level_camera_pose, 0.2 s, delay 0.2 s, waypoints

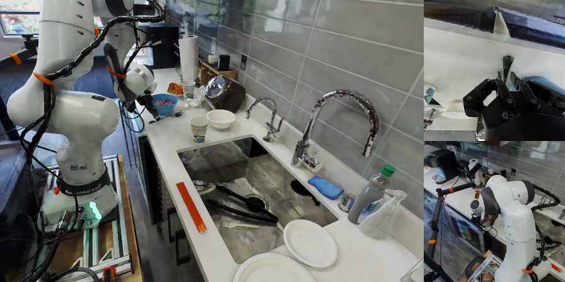R -259 608 1084, 33 92 23, -57 0 82, 30. Camera 803, 3 56 82, 100 -6 0
R435652521533592523443500582030

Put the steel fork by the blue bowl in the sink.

R435655522533592523443500582029
